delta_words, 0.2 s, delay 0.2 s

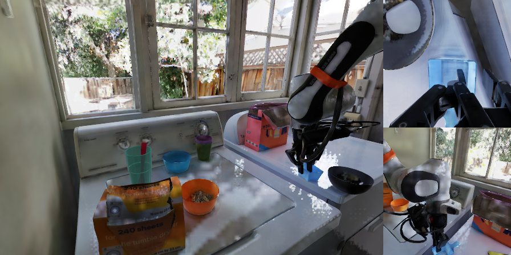R 419 349 614, 17 99 -1, -98 17 -9, 30. Camera 396, 0 29 96, 100 1 0

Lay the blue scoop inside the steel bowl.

R left 1 down 7 away 11 tipaway 1 close 30
